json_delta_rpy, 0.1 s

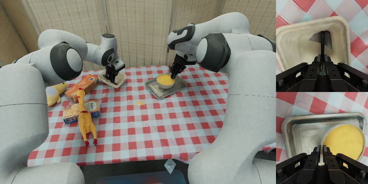R 699 -257 73, -11 24 -96, -36 89 27, 6. L 734 148 33, 6 7 -100, -71 71 1, 6. Camera -100 -8 762, 70 -1 -72, -4 -100 -2

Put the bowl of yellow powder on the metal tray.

{"right": {"position": {"x": -0.4, "y": 0.1, "z": 0.5}, "grip": 0.00}, "left": {"position": {"x": -0.4, "y": 0.0, "z": 0.2}, "grip": 0.00}}
